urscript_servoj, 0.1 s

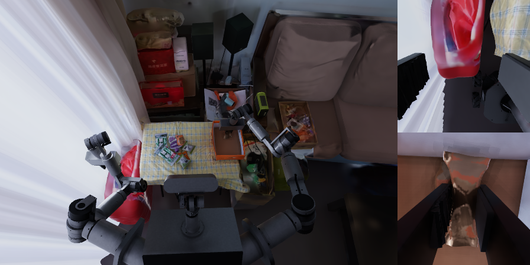R joints 9 60 43 -40 50 76 27, 620 -241 32, 21 1 -98, 1 -100 0, 22. L joints 0 93 -116 -106 41 148 25, 354 443 148, 2 0 -100, -2 -100 -1, 72. Camera -88 -15 1307, 48 -2 -88, -4 -100 0
servoj([0.1491, 1.0522, 0.7530, -0.7011, 0.8734, 1.3229, 0.4753]) # right
rq_move(177) # right
servoj([-0.0064, 1.6216, -2.0176, -1.8499, 0.7070, 2.5783, 0.4450]) # left
rq_move(1) # left

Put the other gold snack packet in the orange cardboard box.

servoj([0.1386, 1.0629, 0.7638, -0.6813, 0.8637, 1.3050, 0.4652]) # right
rq_move(124) # right
